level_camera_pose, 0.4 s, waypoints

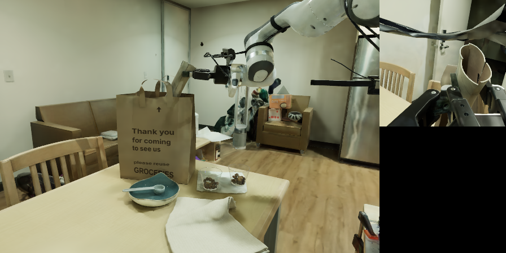R -16 10 997, -100 -3 -2, -2 -13 99, 30. Camera 453, 0 22 98, 100 -1 0
R496503499400497498498487599030

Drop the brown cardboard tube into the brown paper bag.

R496503499400497498498488599060
